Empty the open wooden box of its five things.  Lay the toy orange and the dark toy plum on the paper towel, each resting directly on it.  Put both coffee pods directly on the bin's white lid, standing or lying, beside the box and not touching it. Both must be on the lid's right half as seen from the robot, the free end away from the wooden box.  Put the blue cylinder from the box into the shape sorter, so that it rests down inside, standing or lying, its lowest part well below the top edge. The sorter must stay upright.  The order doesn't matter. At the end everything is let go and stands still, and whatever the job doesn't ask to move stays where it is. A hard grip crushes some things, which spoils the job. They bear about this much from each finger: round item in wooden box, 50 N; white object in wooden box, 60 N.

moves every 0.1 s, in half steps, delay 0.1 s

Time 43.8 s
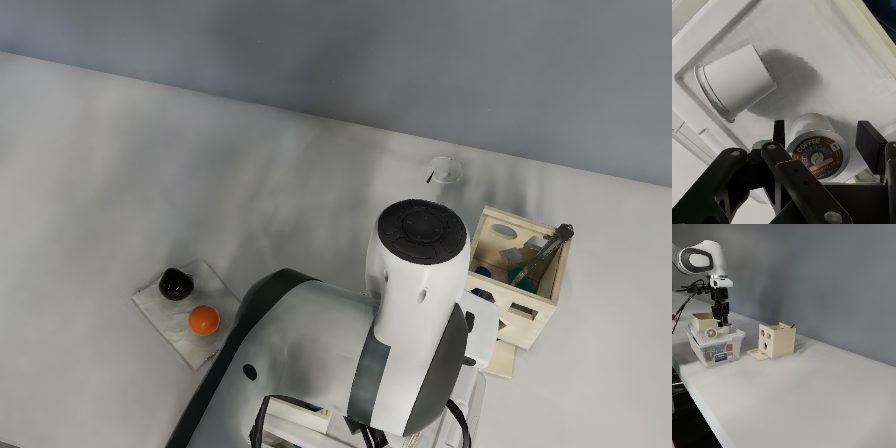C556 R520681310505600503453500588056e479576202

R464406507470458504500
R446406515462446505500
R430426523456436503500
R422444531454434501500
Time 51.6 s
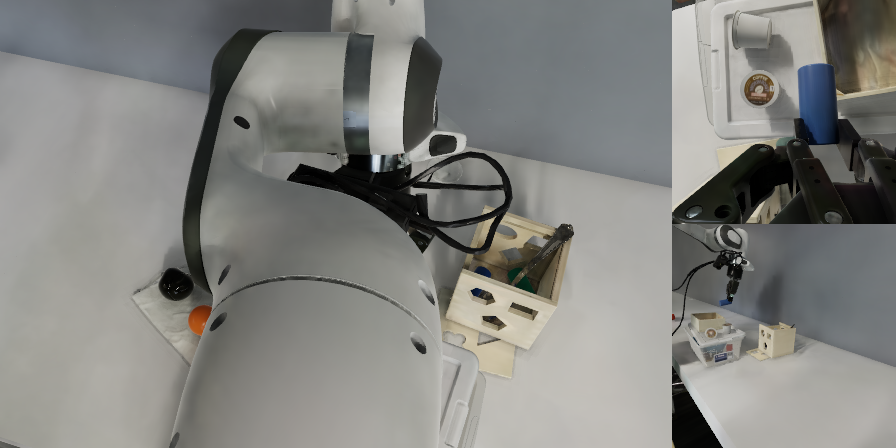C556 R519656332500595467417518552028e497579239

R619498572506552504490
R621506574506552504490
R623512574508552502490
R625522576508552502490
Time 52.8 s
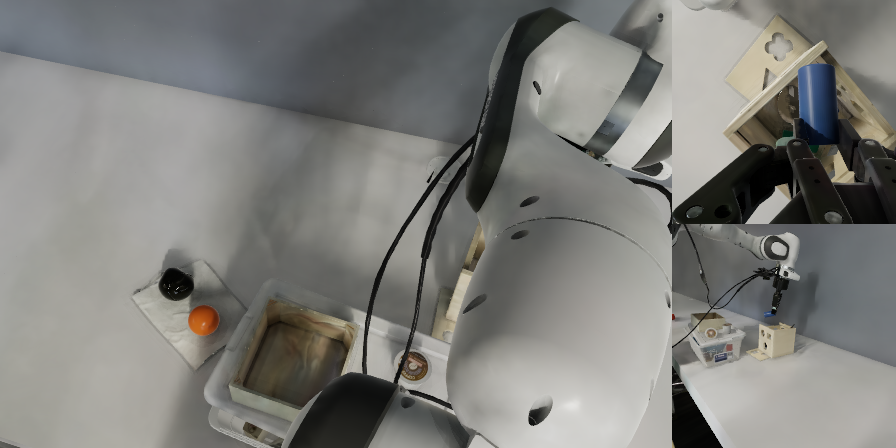C556 R565669353482598490460502592028e518593256

R496506508496508498490
R496506506496508498490
R494508506496508498490
R494508504496506498490
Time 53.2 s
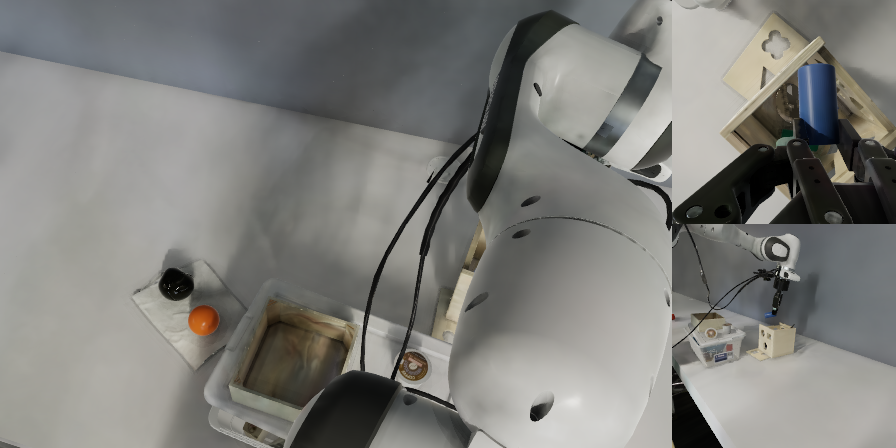C556 R564669354482598490462502593028e518594257

R498508504
R502506502
R504504500
R504500500
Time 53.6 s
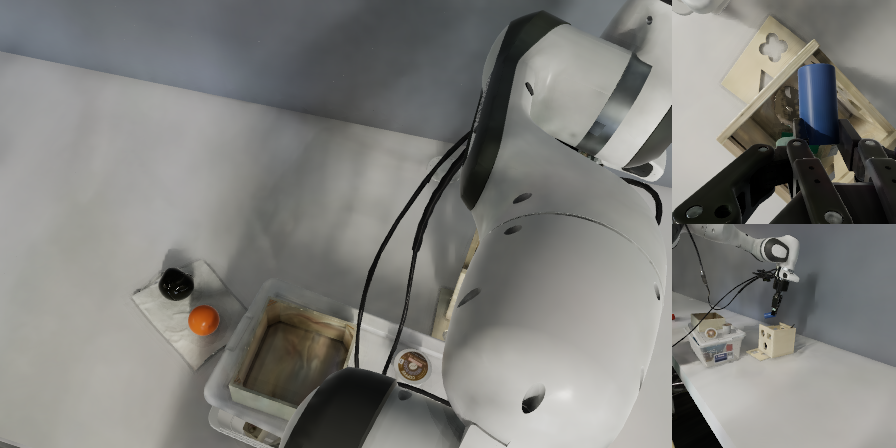C556 R564670354482598490464503593028e517594258

hold
hold
hold
hold
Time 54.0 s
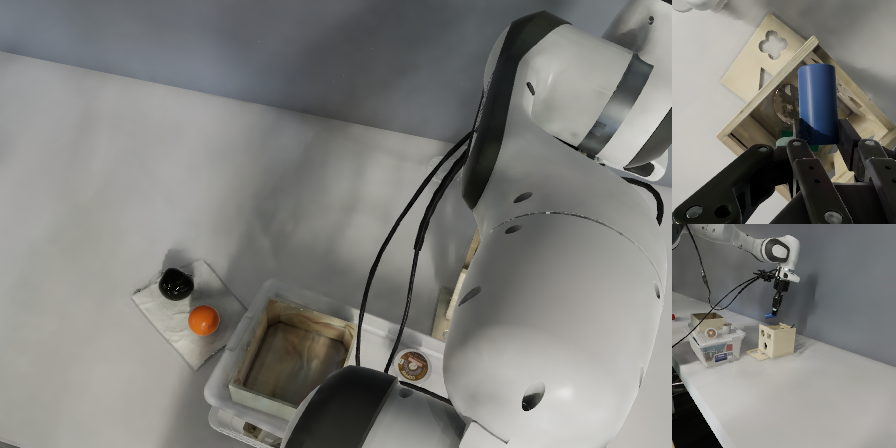C556 R564671355483598490465503593028e518594258

R498500496
R500500496
R500500496
R500500496
R504514502502504496490
R510526510506508490490
R510532510506506490490
R506534506504504492490
R504532500502502494490
R506530498502502494490
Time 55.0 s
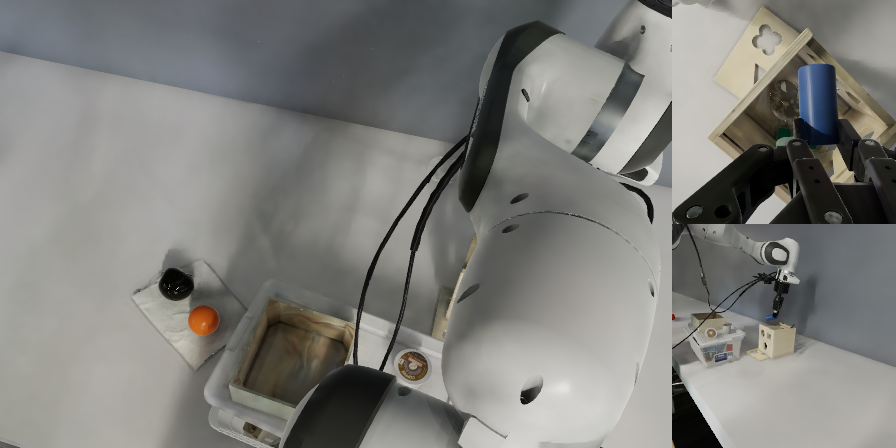C556 R564674356484598491466503594028e517594258

R506542498504502494490
R506556496504500494490
R504576496502500494490
R502592494
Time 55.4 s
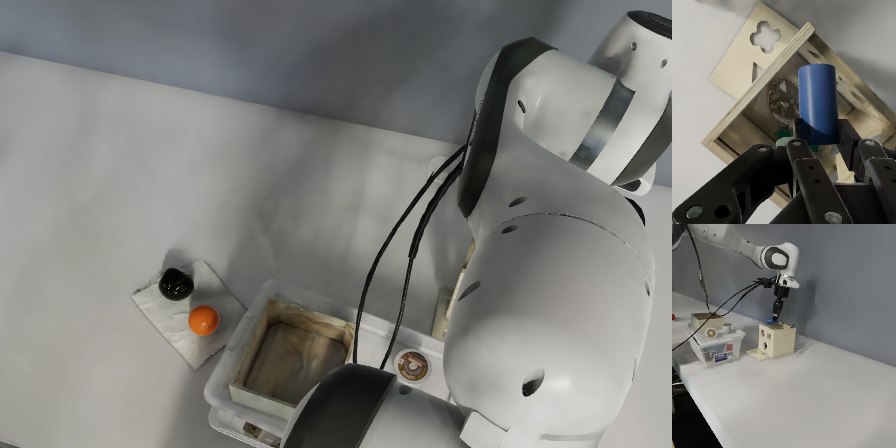C556 R565682356484598491467503594028e518595259

R502596494502500494490
R502590494502500494490
R502574492504498494490
R502558494504498494490
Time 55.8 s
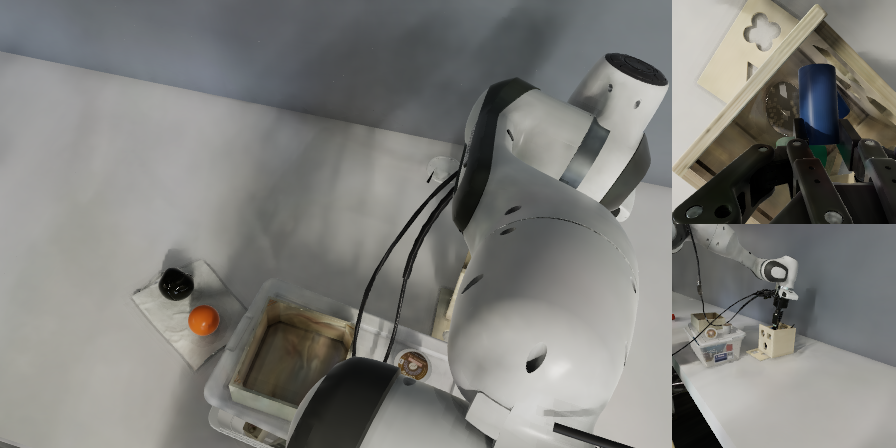C556 R564694356484598491468503595028e519597261

R502546494504498494490
R502538494504498494490
R504532494504498496490
R504528494504498496490
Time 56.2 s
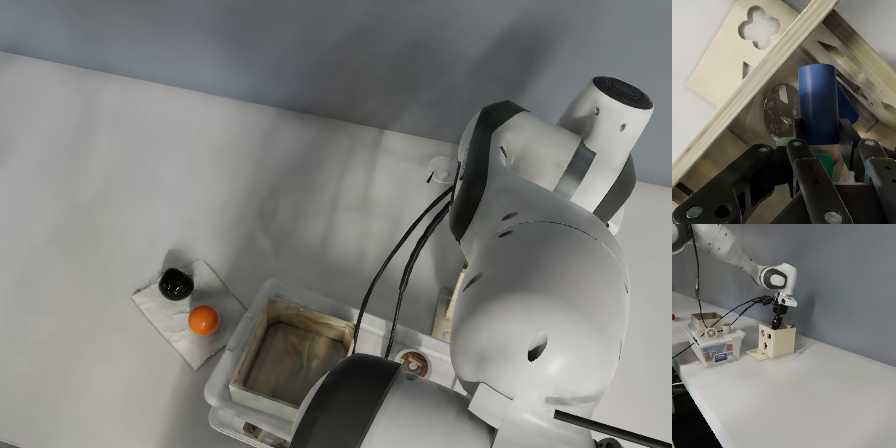C556 R564700355484598491468503595028e519598262

R504526496504496496490
R502526496504496496490
R502526496504496496490
R502524496504496496490
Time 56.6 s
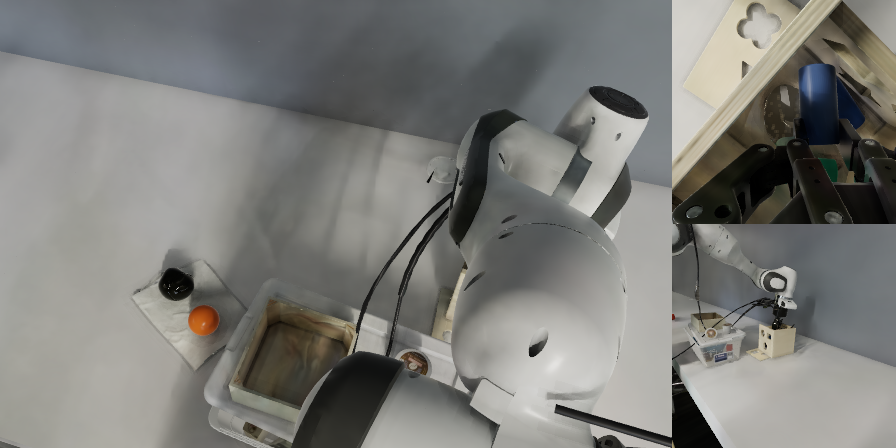C556 R564703355484598491468504595028e519598262

R502518498504496496490
R502512498504496496490
R502508498504496496490
R504506498504496496490
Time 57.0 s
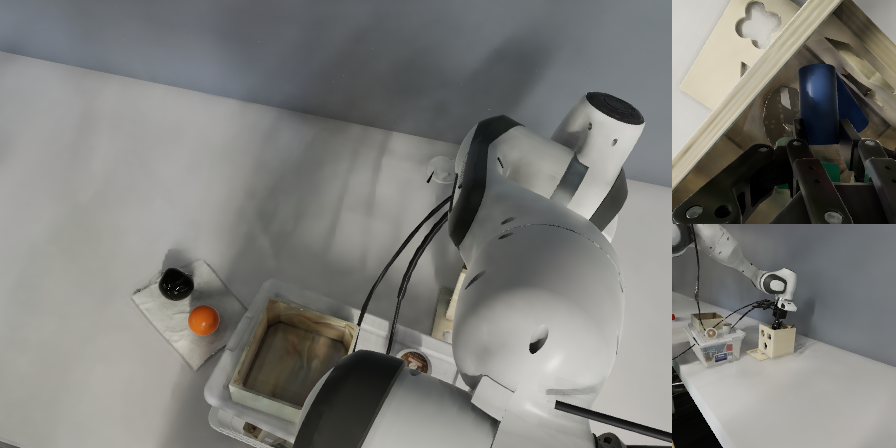C556 R564704355484598491468504595028e520599262

R504506498504496496490
R502504496504496496490
R500502494
R500498494
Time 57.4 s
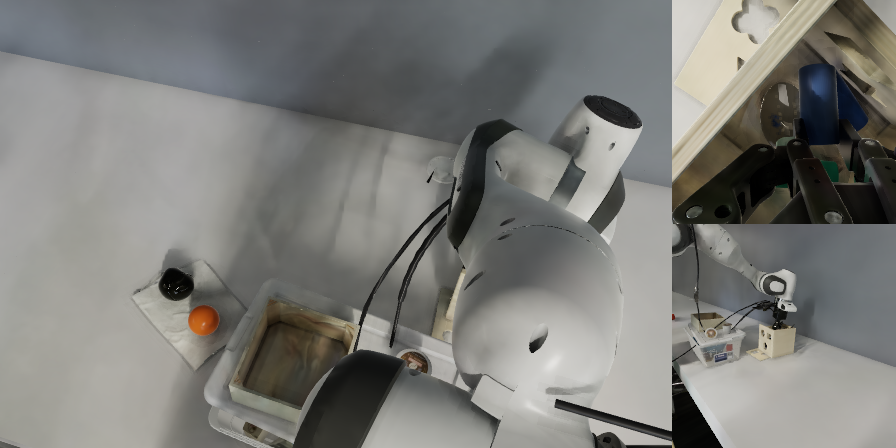C556 R565706356486599492468503595028e519598262

R498494492
R498492494
R500494496
hold
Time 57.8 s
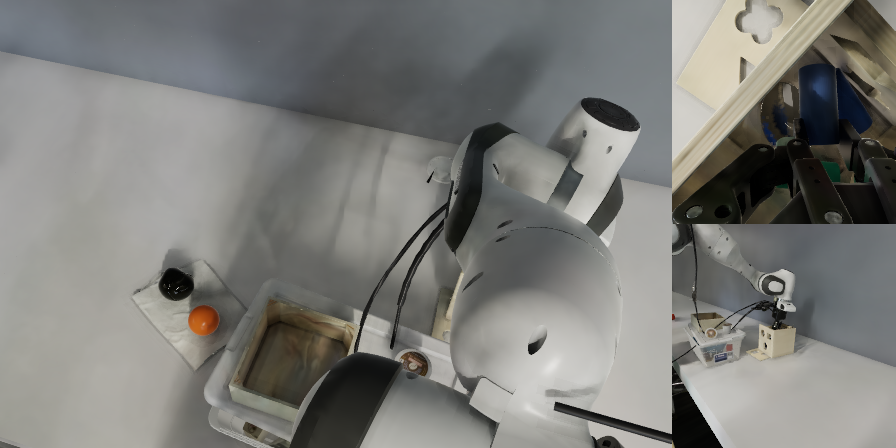C556 R564705355486599493467502594028e519597261

hold
hold
hold
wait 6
R500500504500500500514
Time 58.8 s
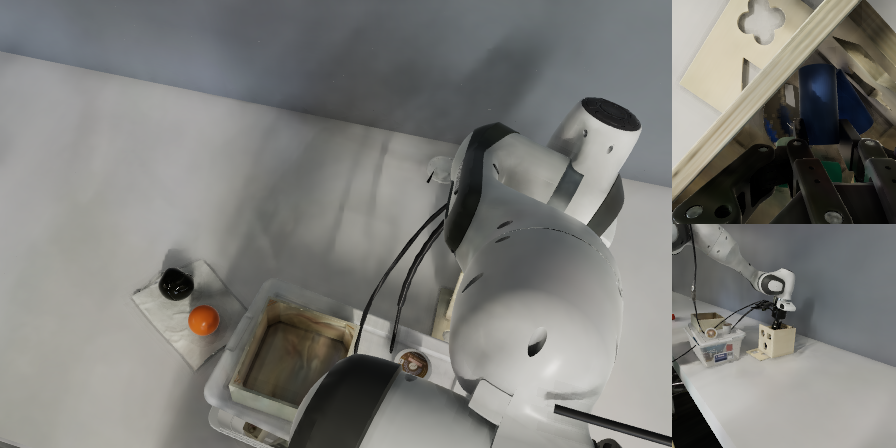C556 R565705354486599493467503594028e519597261

R500500504500500500508
R500486504500500500508
R502470504
R502434506
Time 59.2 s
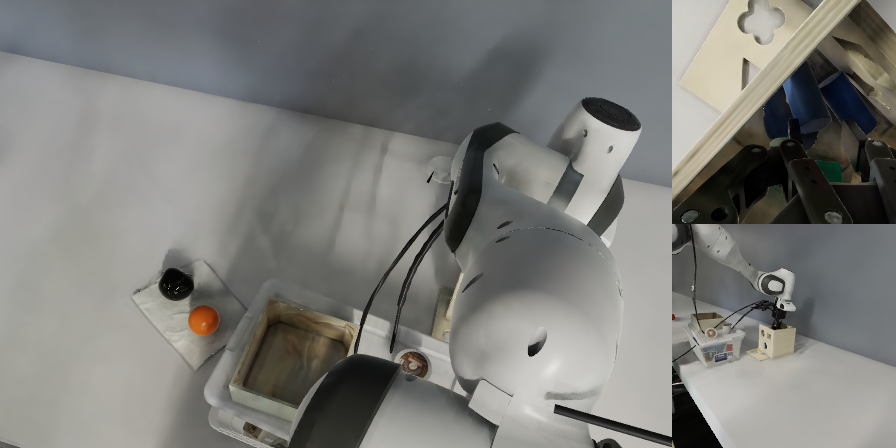C556 R565703355487599493467502594036e518596261

R500400504
R498364498
R496340496
R498330496
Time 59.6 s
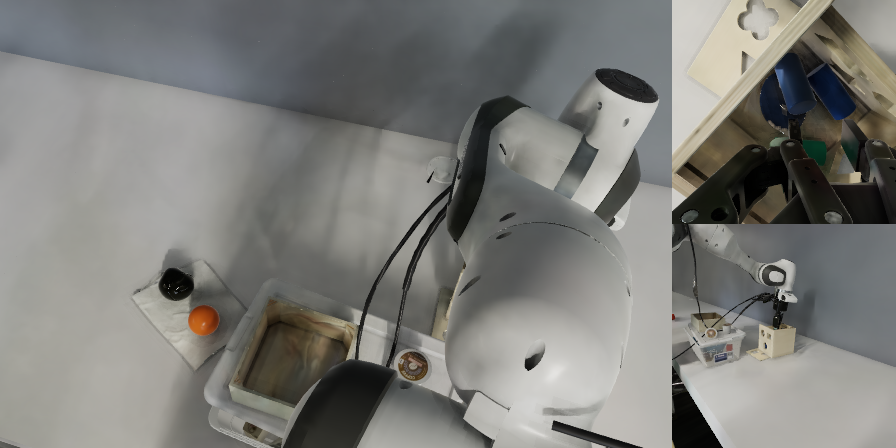C556 R566685357487599495466501594036e517594258

R498330496
R496382496494502502540
R496436496494504502540
R496480496494504502540
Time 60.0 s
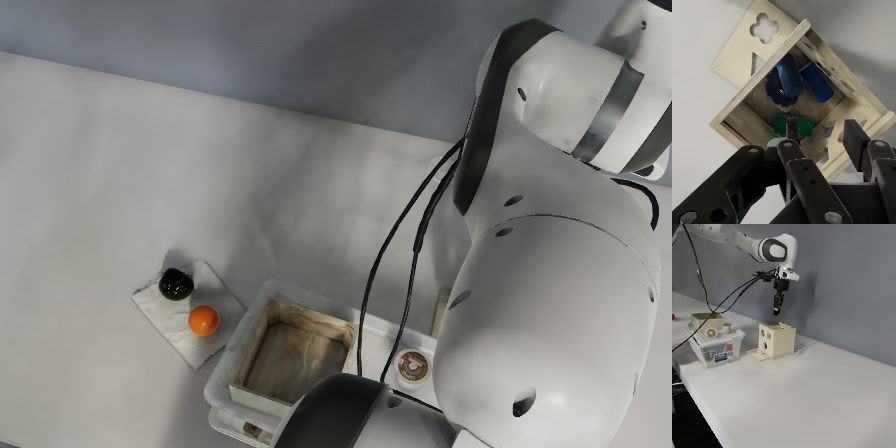C556 R566667357488599495465500594051e516592256

R494500494492504504540
R494502494492504504532
R494500494492504502524
R498496498496504502515
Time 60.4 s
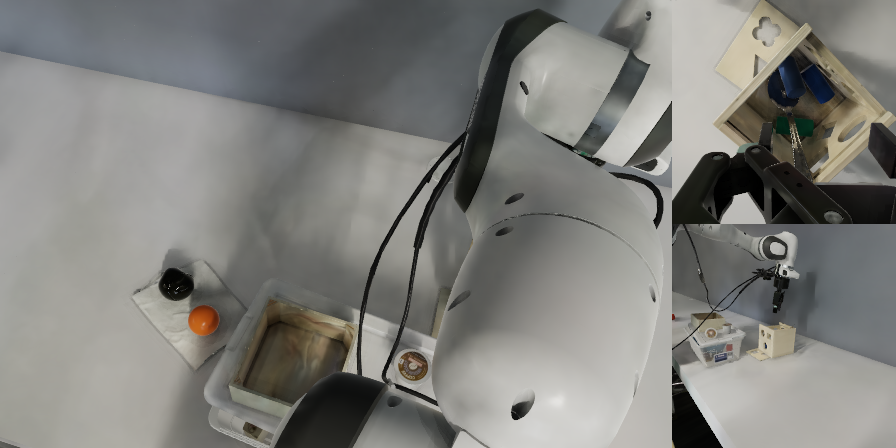C556 R566668356487599493466502594081e516593257

R500496502498504500507
R500496502
hold
hold
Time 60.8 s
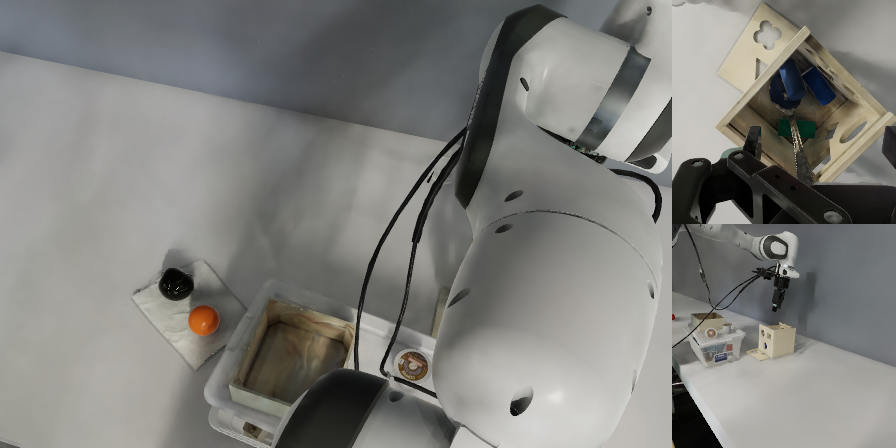C556 R565667356487599493467502594088e516593257

hold
hold
hold
hold
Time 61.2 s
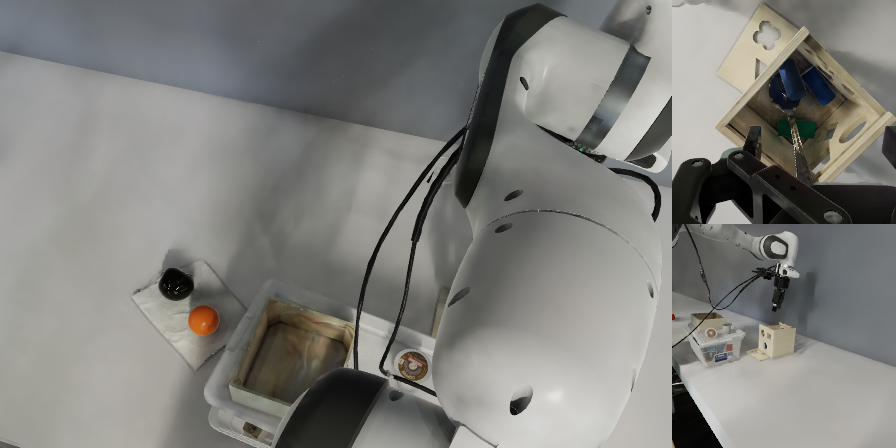C556 R565667356487599493467503594088e516593257

hold
hold
hold
hold
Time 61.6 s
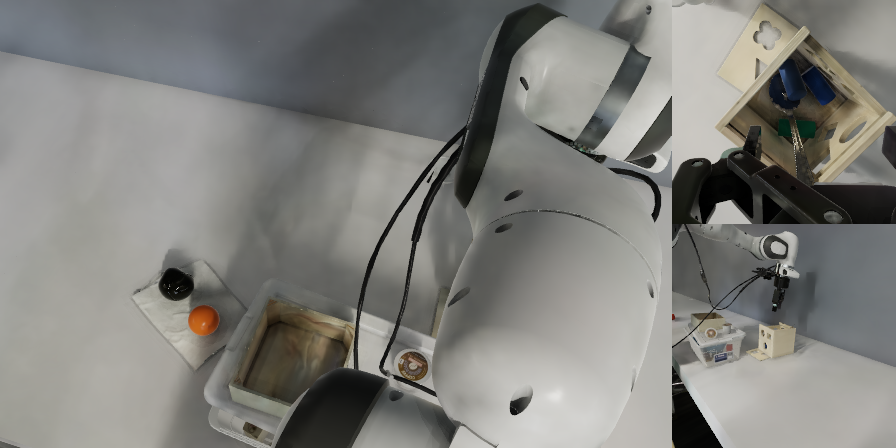C556 R565667356487599493467503594088e516593257

hold
hold
hold
hold
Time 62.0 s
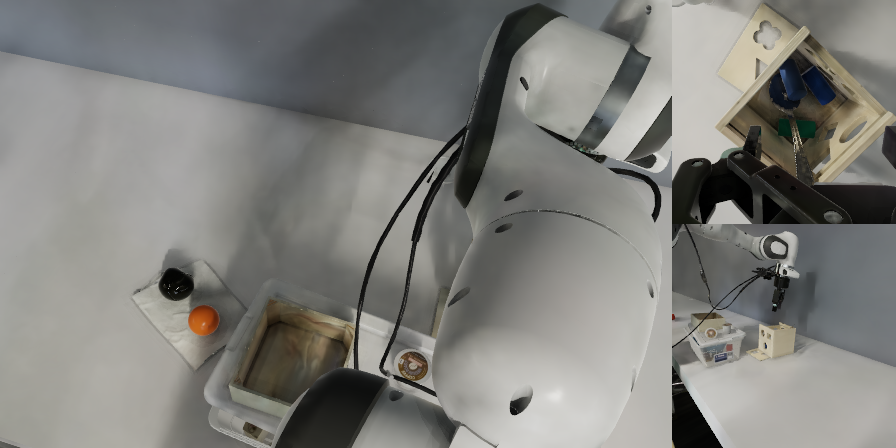C556 R565667356487599493467503594088e516593257

done
